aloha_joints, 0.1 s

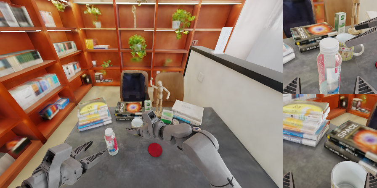R joints -82 -15 -25 -142 0 -66 16, 322 58 138, 63 55 -54, 66 -75 0, 113. L joints 154 24 -32 -154 -28 12 -16, 157 228 171, 79 -36 -50, -42 -91 0, 85. Base. Camera -113 25 649, 84 -1 -55, 0 -100 0
[2.692, 0.417, -0.566, -2.679, -0.488, 0.217, -0.279, 0.71, -1.437, -0.268, -0.432, -2.471, -0.002, -1.148, 0.279, 0.94, 0.000, 0.000, 0.000]

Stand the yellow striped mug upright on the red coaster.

[2.692, 0.417, -0.566, -2.680, -0.487, 0.217, -0.279, 0.72, -1.428, -0.280, -0.402, -2.405, 0.011, -1.086, 0.301, 0.94, 0.000, 0.000, 0.000]
